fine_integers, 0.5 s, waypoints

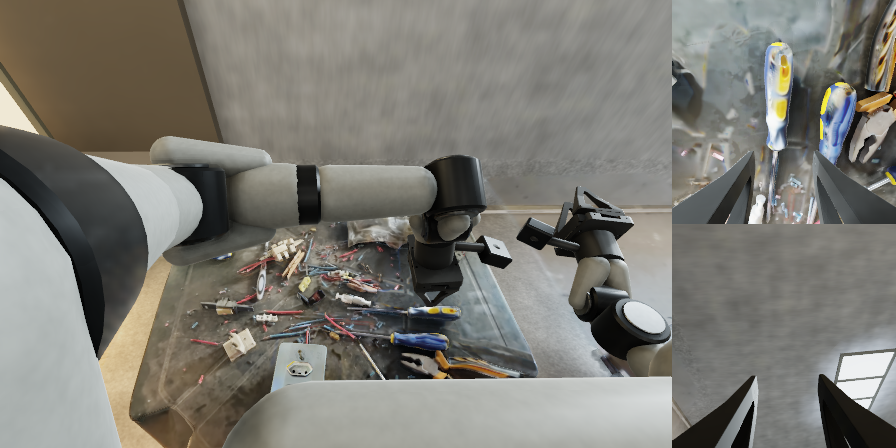R 498 -367 170, 98 -17 10, -10 0 99, 38. L 368 -97 80, -9 -11 -99, -100 2 9, 36. Base. Camera 63 61 567, 69 0 -72, -1 -100 -1
49794,-36684,16986,12180,10080,11380,3780,36801,-9719,7981,21053,-21391,179,3639,0,0,0

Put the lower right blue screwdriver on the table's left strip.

49785,-36682,16999,12171,10067,11402,3840,36749,-9611,1779,20891,-21452,232,3706,0,0,-1
